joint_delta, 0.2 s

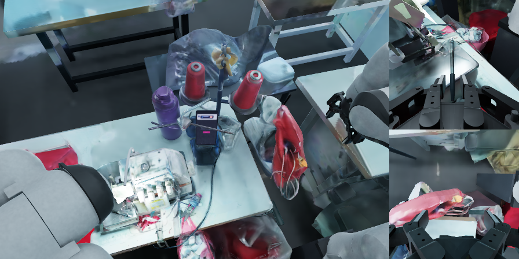R joints 0 -40 1 -152 -1 112 44, 334 -347 320, 0 -2 -100, -100 -4 0, 85. L joints -9 24 40 -127 -38 93 136, 362 443 121, -31 -71 -64, -86 50 -14, 24. Camera 53 176 1048, 47 -13 -87, -27 -96 0

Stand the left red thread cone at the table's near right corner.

L500466521518530463478500
